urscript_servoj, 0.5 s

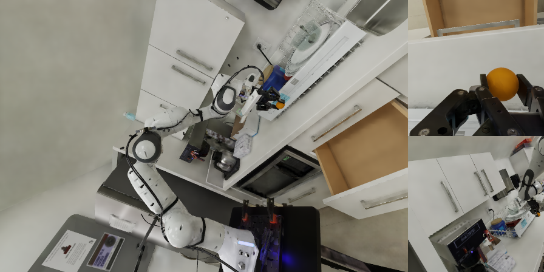R joints -18 29 -5 -105 -4 142 -28, 622 -265 150, 8 -11 -99, -12 99 -12, 39. Camera -19 -764 544, 50 85 -16, 30 -34 -89
servoj([-0.3113, 0.4983, -0.0838, -1.8407, -0.0649, 2.4723, -0.4890])
rq_move(141)

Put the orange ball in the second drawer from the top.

servoj([-0.5746, 0.5230, -0.0261, -2.0914, 0.0517, 2.6978, -0.8907])
rq_move(143)
